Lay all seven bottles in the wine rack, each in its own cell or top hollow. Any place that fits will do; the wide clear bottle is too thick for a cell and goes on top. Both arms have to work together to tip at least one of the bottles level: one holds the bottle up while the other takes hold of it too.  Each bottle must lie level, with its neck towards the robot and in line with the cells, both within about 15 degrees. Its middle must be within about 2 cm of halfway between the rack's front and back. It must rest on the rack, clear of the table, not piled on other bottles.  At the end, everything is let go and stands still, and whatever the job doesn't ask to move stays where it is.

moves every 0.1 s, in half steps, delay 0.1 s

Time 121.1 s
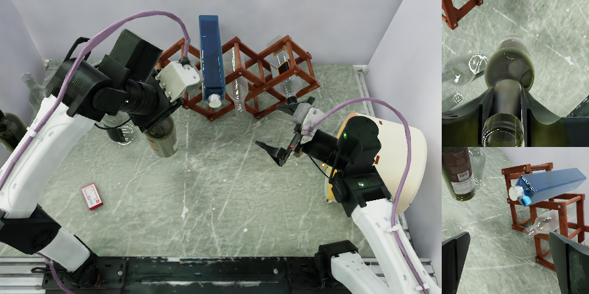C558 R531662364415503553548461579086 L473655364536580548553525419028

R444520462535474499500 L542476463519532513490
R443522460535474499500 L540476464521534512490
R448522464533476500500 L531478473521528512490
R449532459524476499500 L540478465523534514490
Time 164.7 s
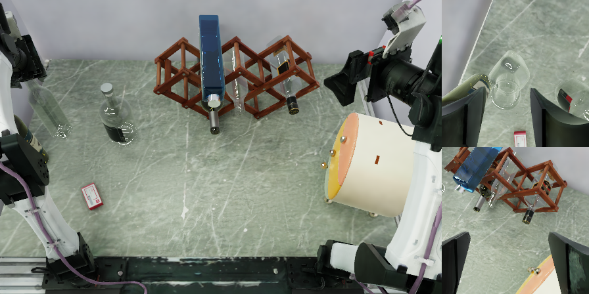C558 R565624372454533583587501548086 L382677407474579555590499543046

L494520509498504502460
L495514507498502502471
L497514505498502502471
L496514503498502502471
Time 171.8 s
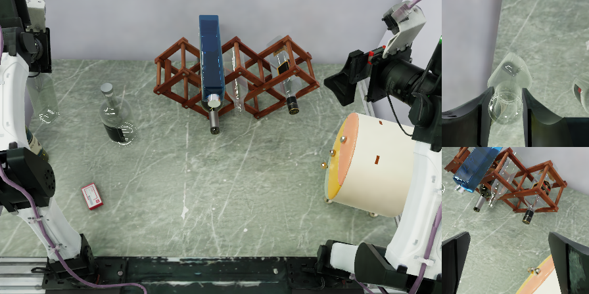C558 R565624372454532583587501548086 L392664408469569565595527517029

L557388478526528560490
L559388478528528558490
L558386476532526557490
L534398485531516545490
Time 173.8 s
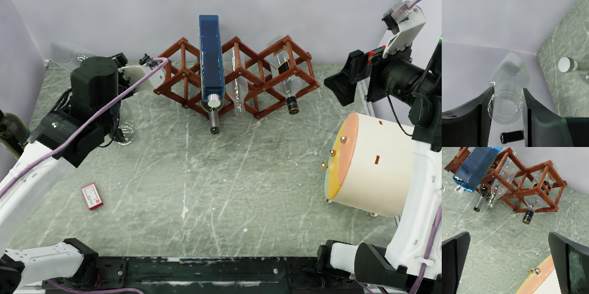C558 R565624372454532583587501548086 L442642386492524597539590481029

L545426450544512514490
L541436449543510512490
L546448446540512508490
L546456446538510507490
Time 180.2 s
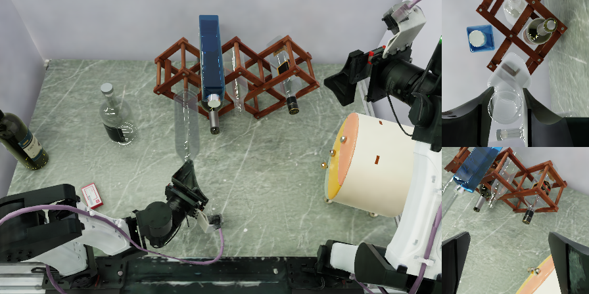C558 R565624372454532583587501548086 L490698357553507585486599500029

hold
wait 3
L504504509
L506506521502498500490
L506506519
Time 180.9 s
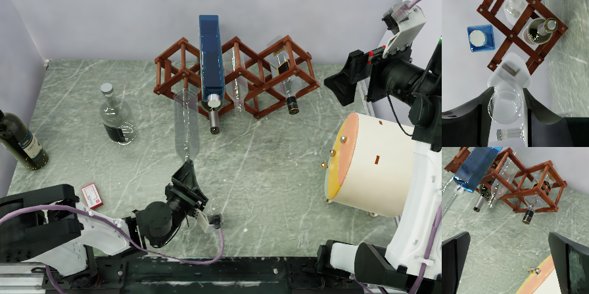C558 R565624372454532583587501548086 L490697357552507585487599501029

L504508518
L502506510
L501502506
L502502508
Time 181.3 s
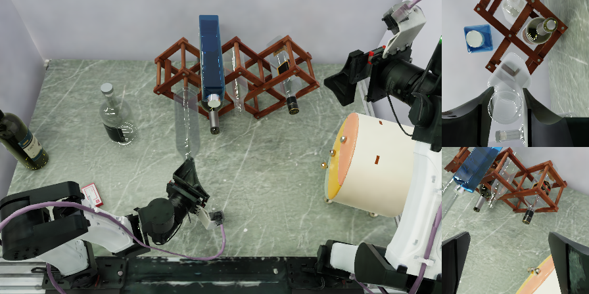C558 R565624372454532583587501548086 L490698359552507585486599500029

L502502508
L502502508
L502500508
L502500508
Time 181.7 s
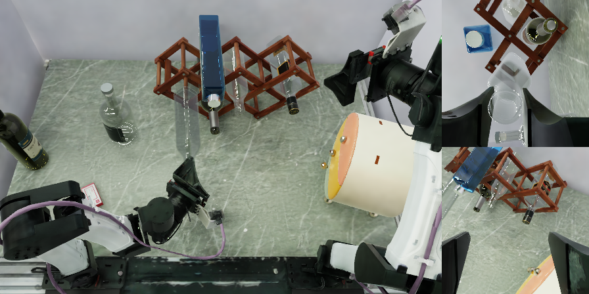C558 R565624372454532583587501548086 L490698359552507585486599500029

L502502508
L502502508
L502502508
L501498506
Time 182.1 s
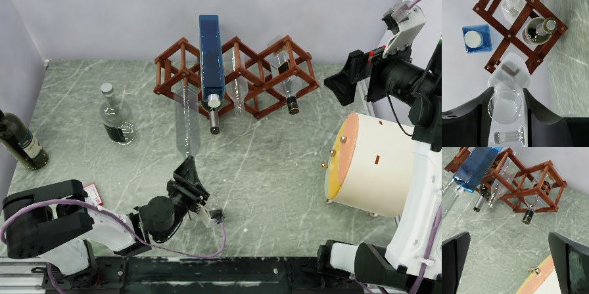C558 R565624372454532583587501548086 L490699360552507585486599500029

L499494504
L501494504
L501496504
L499496504
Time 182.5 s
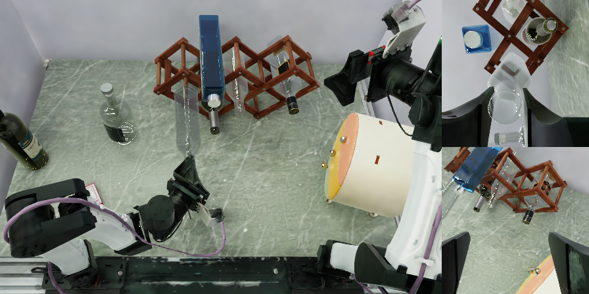C558 R565624372454532583587501548086 L490699361552507585486599501029

L499498504
L499498504
L501498504
L501498504
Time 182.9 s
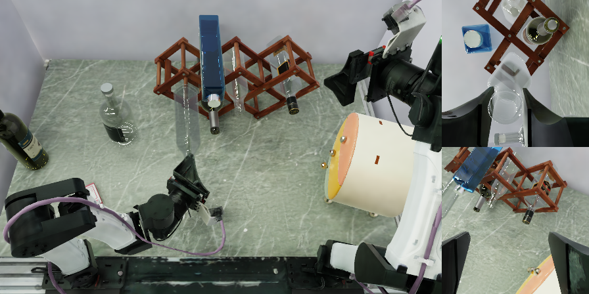C558 R565624372454532583587501548086 L490698362552506585487599501029

L501498504
L501500504
L499500504
L501500504
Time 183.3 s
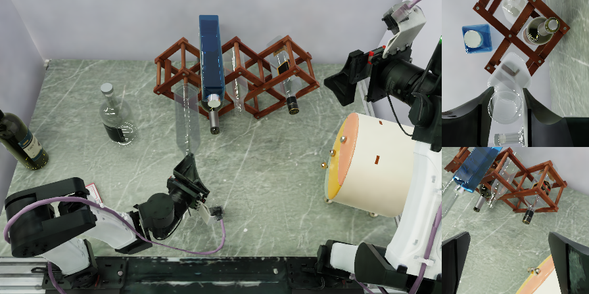C558 R565624372454532583587501548086 L490698362552506585487599501029

L501498504
L501498504
L501498506
L500498508
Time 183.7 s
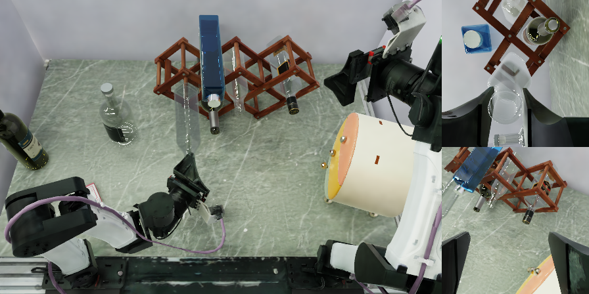C558 R565624372454532583587501548086 L490698363552506585487599501029

L500500510
L499498515
L499500516
L500498512
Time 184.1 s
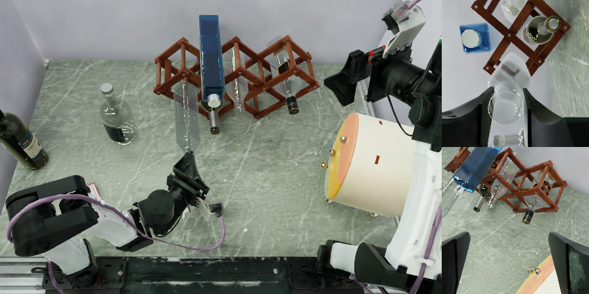C558 R565624372454532583587501548086 L490698364551507586487599500029

L503498505
L504498499
L504498499
hold
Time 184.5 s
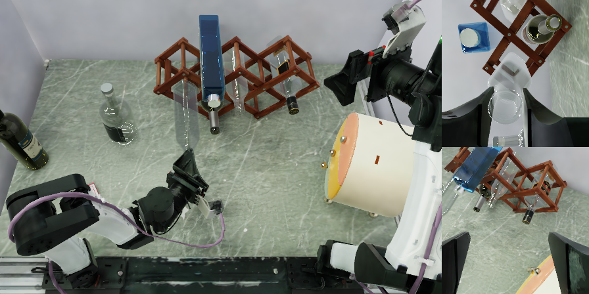C558 R565624372454532583587501548086 L489698366551507586487599500029

hold
hold
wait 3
L502494508500506498490
L502490518498510498490
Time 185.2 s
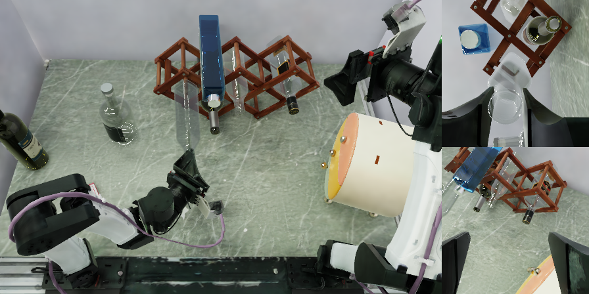C558 R565624372454532583587501548086 L490698366552507585486599501029

L501486536500510498490
L502482549500508498490
L502484559502508498490
L504492562500508500490
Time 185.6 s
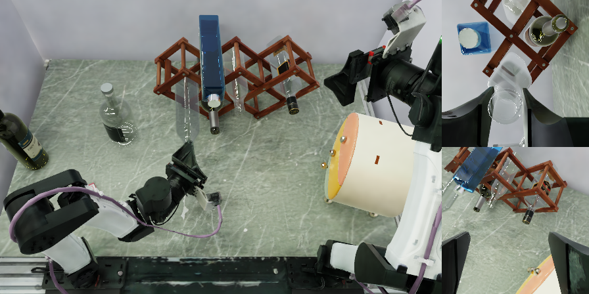C558 R565624372454532583587501548086 L489696372553505585489599501029

L508504551498510502490
L508510541496508503490
L508510531496508503490
L504508528496504503490
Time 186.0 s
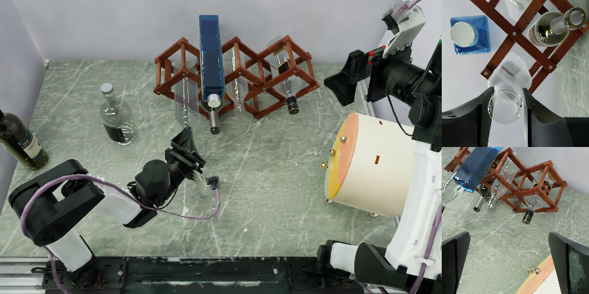C558 R565624372454532583587501548086 L488696381553504585489599502029

L501506526
L498506523
L498506519496500503490
L499506516
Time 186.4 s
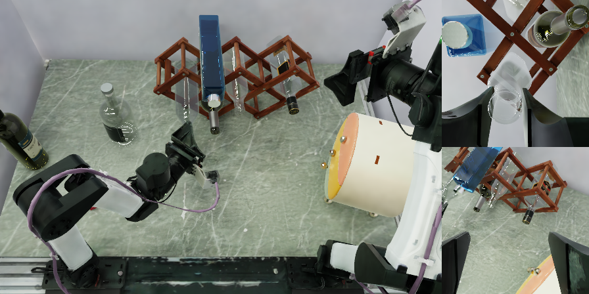C558 R565624372454532583587501548086 L488696386554505584489599501029

L499504516
L498504519498500502490
L499504515
L500504508
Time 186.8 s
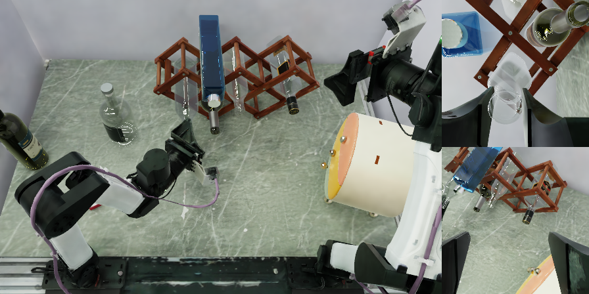C558 R565624372454532583587501548086 L487697388553506584489599500029

hold
hold
hold
hold
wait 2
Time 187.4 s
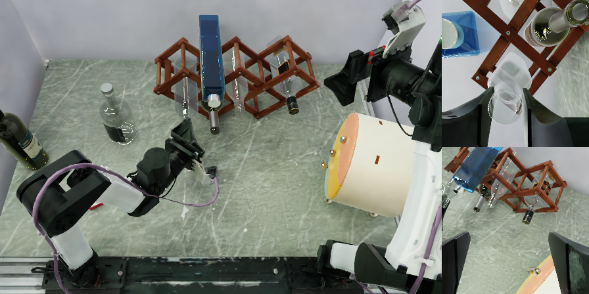C558 R565624372454532583587501548086 L487697389553507584488599500029

hold
hold
hold
L498496500
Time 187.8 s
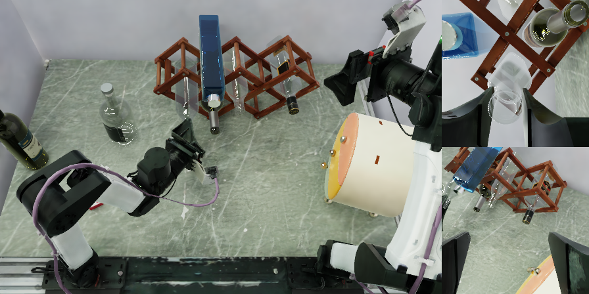C558 R565624372454532583587501548086 L487698389554508584487599499029

L498496500
L498496500
L500496500
L500496500
L500496500
L500494498
L500492498
L498492500
L498492502
L498492502
L498490502
L500490502
L500492502
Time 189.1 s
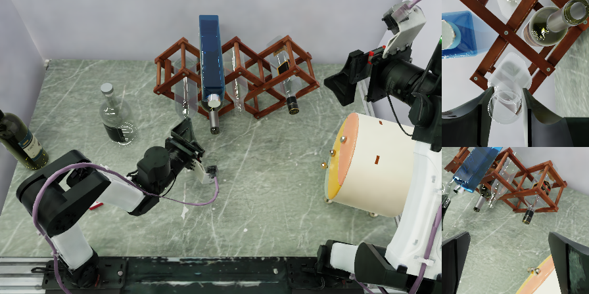C558 R565624372454532583587501548086 L487698389553508584487599499029

L501492504
L499494504
L499494504
L498496502
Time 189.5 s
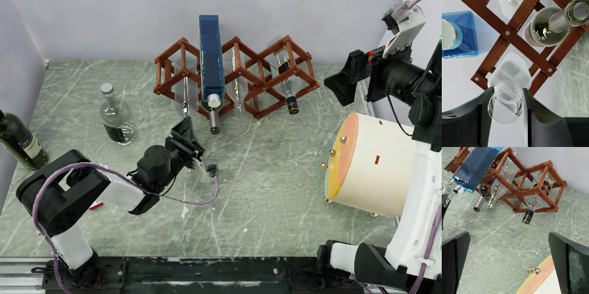C558 R565624372454532583587501548086 L487697390553507584487599499029

L500498502
L500498502
L501498504
L499498504
L499500504
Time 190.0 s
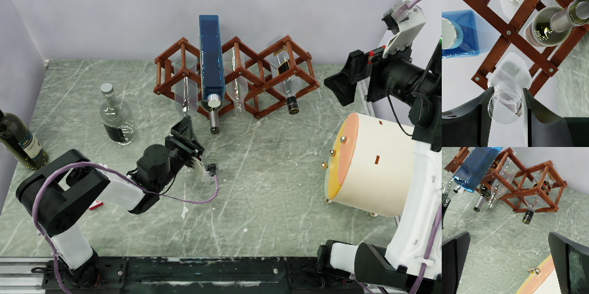C558 R565624372454532583587501548086 L487697390553507584488599500029

L499502504
L501502504
L501502504
L501504504
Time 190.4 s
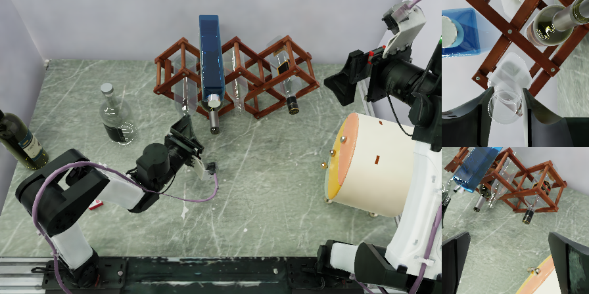C558 R565624372454532583587501548086 L487696391553507584488599500029

L501504504
L501506504
L501506504
L501506504
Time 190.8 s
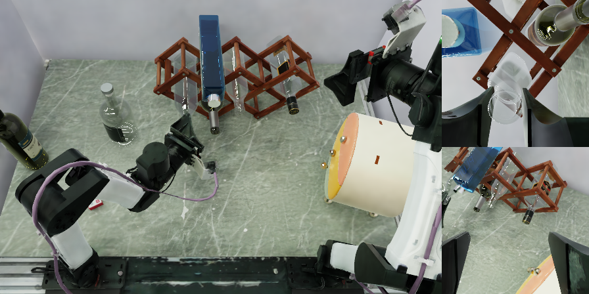C558 R565624372454532583587501548086 L487696392553506584488599500029

L501508504
L500508508
L500508510
L501510514
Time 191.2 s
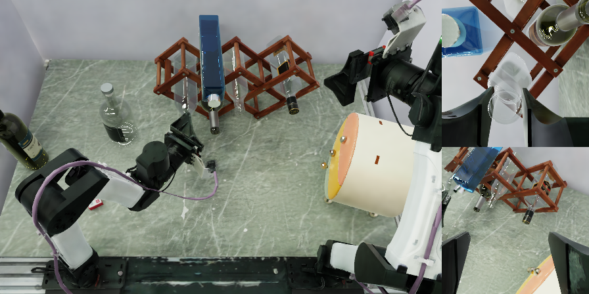C558 R565624372454532583587501548086 L487696392553506584489599500029

L501512516
L503516514
L502518510
L503518504
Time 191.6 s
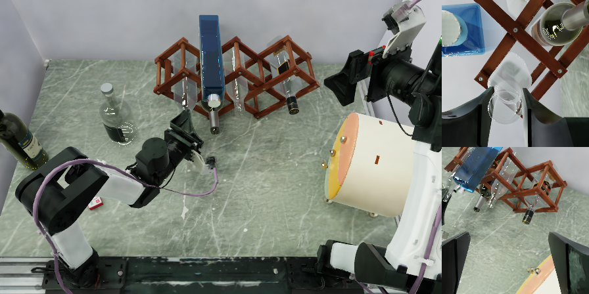C558 R565624372454532583587501548086 L486694394553505584489599501029

L502518502
L502518502
L502518502
L502518502
L502512502
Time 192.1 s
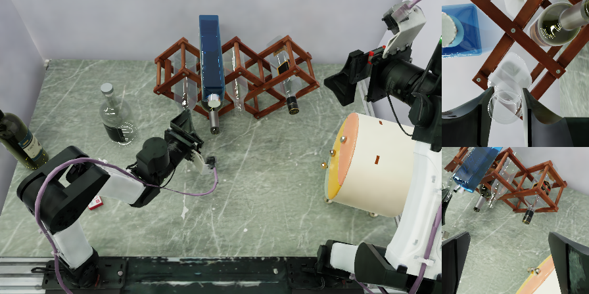C558 R565624372454532583587501548086 L486696395553506584488599500029

L500504500
hold
L500496500
L500496500
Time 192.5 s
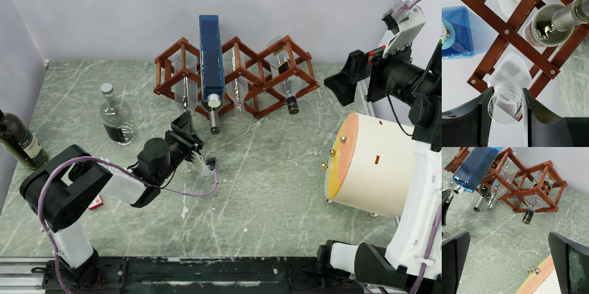C558 R565624372454532583587501548086 L487697395553508584487599499029

L500496500
L500496500
L500496500
L500496500
L500496500
L500496500
L502496510502502500490
L502496520502504500490
L502496538
L498500551
L498506562
L498510560500502502490
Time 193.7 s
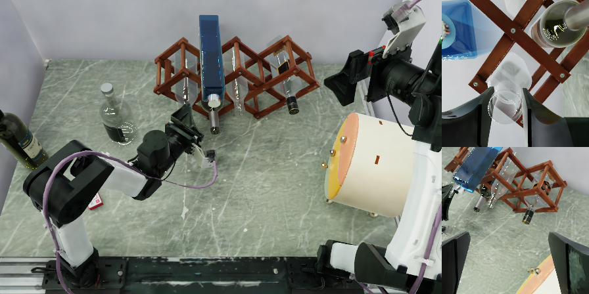C558 R565624372454532583587501548086 L486695401554505584489599501029

L501512547
L501526526
L502532508496502503490
L502534500
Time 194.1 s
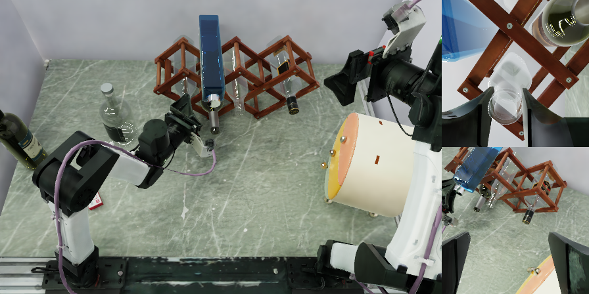C558 R565624372454532583587501548086 L485697408553505585488599501029

L502530498496502501490
L501520496496502501490
L499514494496500499490
L498516492496500499490
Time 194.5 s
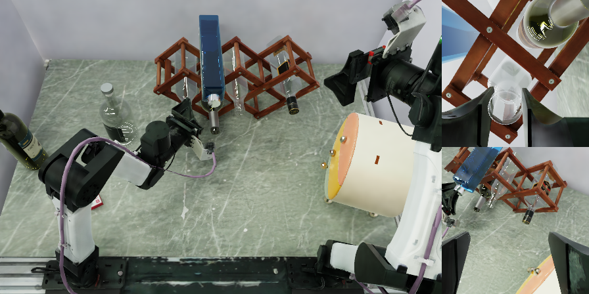C558 R565624372454532583587501548086 L485702409553509584486599498029

L496522493494500499490
L496524493492500500490
L496524493492500500536
L496524493492500500536
L496524493492500500533
L496540493486500503500
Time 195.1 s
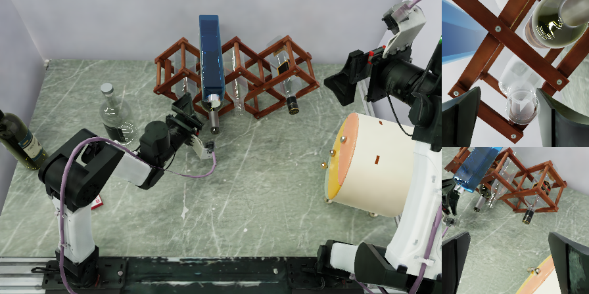C558 R565624372454532583587501548086 L485699409554505584487599502062

L496548493482500504500
L496548493482500504500
L496546493483500505500
L496546493485500505500
L496542493485500505500
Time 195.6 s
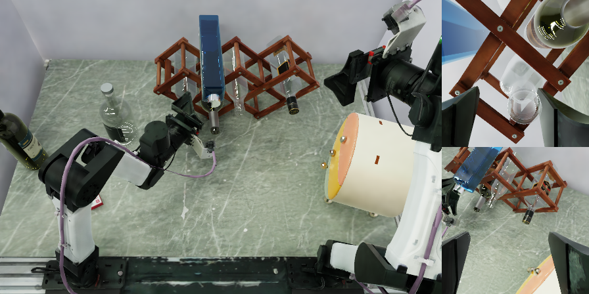C558 R565624372454532583587501548086 L485699409554505584488599501064

L496536493489500504500
L497532495489500504500
L499520496493500504500
L500512498
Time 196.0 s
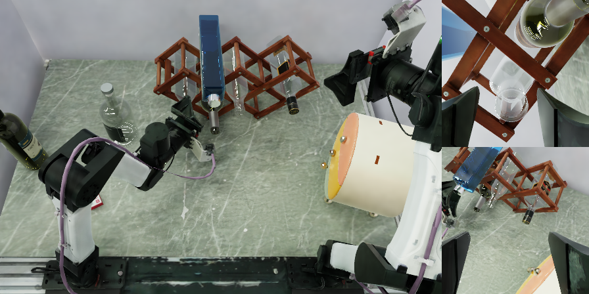C558 R565624372454532583587501548086 L485703408554510584486599497064

L500504500
hold
hold
hold
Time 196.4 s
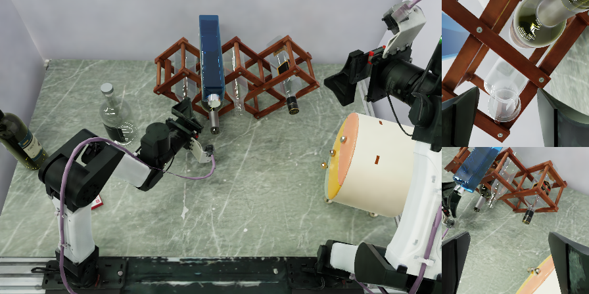C558 R565624372454532583587501548086 L485704408553512584485599495064

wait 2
L499488484505496497500
L498478468511492496500
L493484442503490493500
L493478424498488490500
L491466426495490487500
L469466437485482478500
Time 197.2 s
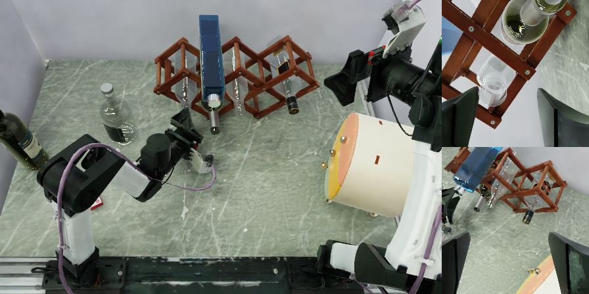C558 R565624372454532583587501548086 L484707399551515584485598491064

L448468453475476475500
L424462466469468469500
L414458470467466466500
L431474481473472475500
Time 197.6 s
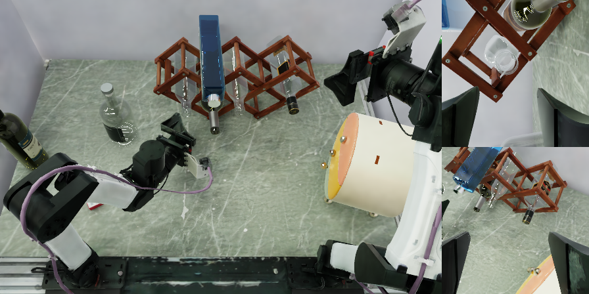C558 R565624372454532583587501548086 L479700391546517587498598482064

L424488487471470477500
L418496490469468480500
L429496492474472483500
L423470493479470478500
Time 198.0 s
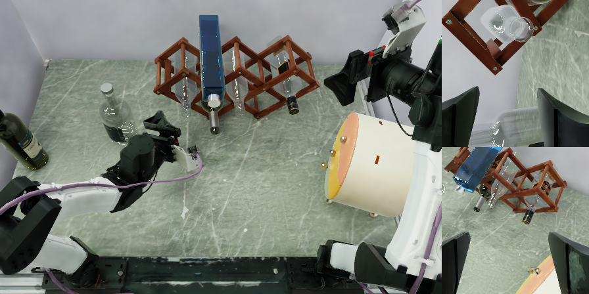C558 R565624372454532583587501548086 L468696389537523590513595471064

L424460497482470473500
L433460501485472476500
L429444502486472472500
L429442500486472472500
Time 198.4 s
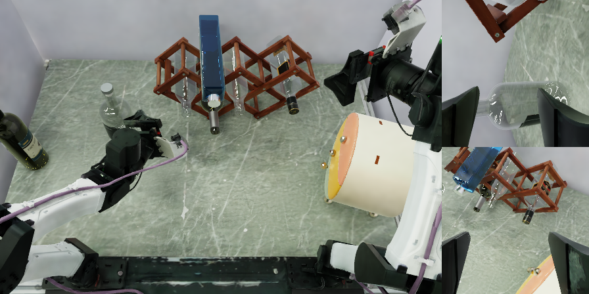C558 R565624372454532583587501548086 L457693388527528592527590465064

L433448499487474474500
L430444496486474472500
L431448491484474471500
L437454492485478475500
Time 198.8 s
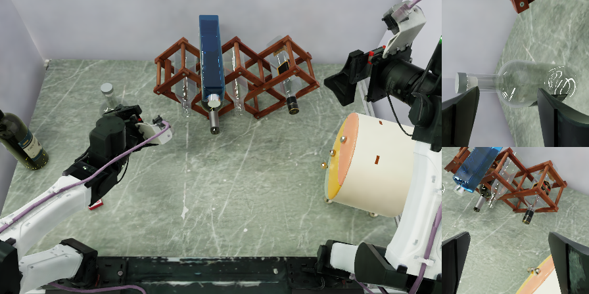C558 R565624372454532583587501548086 L448688388517531594540584465064

L434448489486476472500
L434448487486476470500
L442452487487478474500
L438446484488476472500
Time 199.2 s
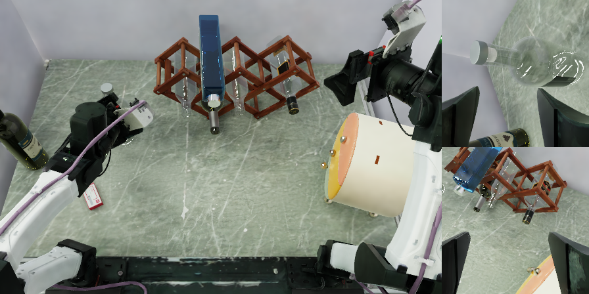C558 R565624372454532583587501548086 L434682387507538592557575466064

L439446480486476470500
L445452480489480474500
L440446477488476472500
L440450475486476472500
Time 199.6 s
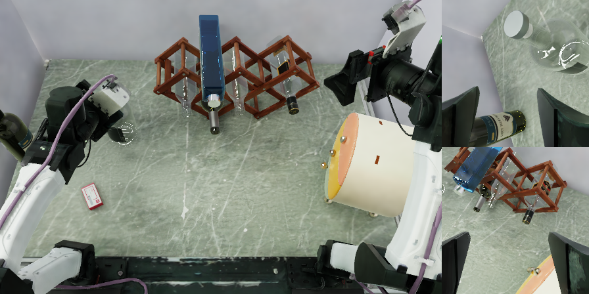C558 R565624372454532583587501548086 L424676386498543590570565470064

L449456478487480474500
L443456479487478474500
L444466476484476471500
L453472479485480475500
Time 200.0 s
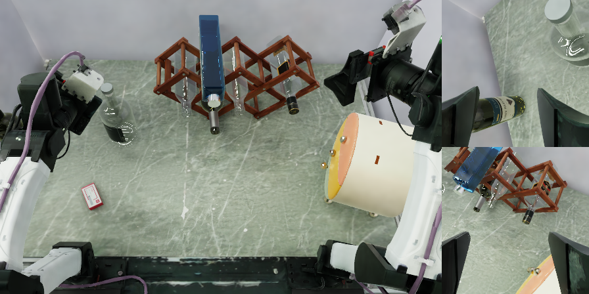C558 R565624372454532583587501548086 L414669383492548587581555477064

L449466478486476472500
L446464476486476470500
L455468478489480476500
L446466476489476474500
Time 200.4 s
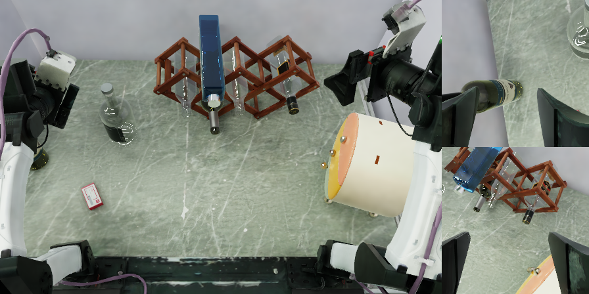C558 R565624372454532583587501548086 L403665381485556582589543487064

L447472472486476472500
L459474478489480476500
L446476476489476474500
L450482473486474470500
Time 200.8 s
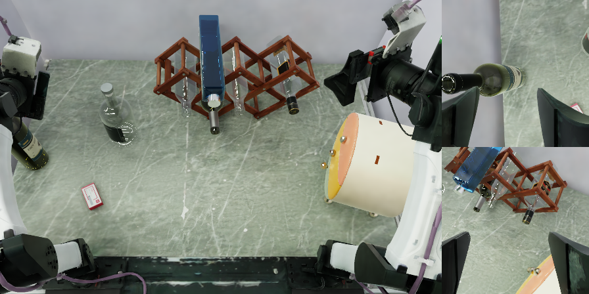C558 R565624372454532583587501548086 L394661379480561577594533498064

L437480472485470464500
L431484473484466462500
L460496475488478470500
L475504478488482470500
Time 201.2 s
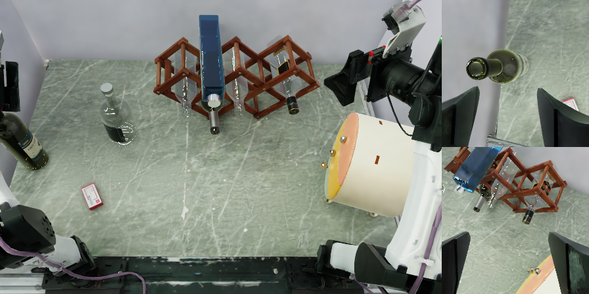C558 R565624372454532583587501548086 L380659376477570568597519514064

L484506481491486473500
L477498486493486475500
L477498488494488479500
L486498493497492484500
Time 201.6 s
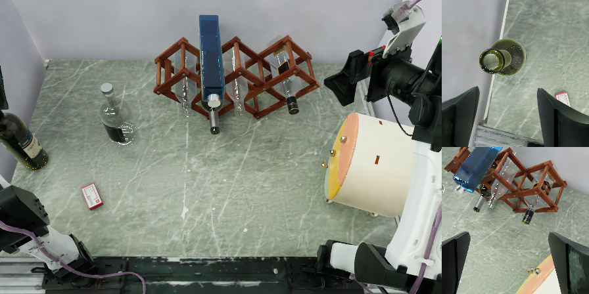C558 R565624372454532583587501548086 L376660374479576562597510522064

L493496495500496488500
L493494497500496490500
L490490500500496492500
L486492503501496494500
